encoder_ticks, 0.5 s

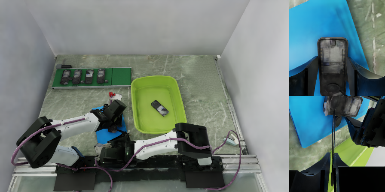R joints 90 111 69 -22 46 -30, 132 85 73, 72 31 -62, 60 18 78, 5. L joints -45 79 36 -16 -25 -31, 239 143 39, 63 -3 -77, -11 -99 -5, 46. Camera -184 8 942, 53 -3 -85, -2 -100 2
3076,3313,2837,1796,2572,1705,5,1531,2950,2456,1862,1764,1695,46

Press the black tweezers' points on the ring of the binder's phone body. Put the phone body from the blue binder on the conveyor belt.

3178,2982,2714,1475,2600,1913,0,1531,2950,2456,1862,1764,1695,30
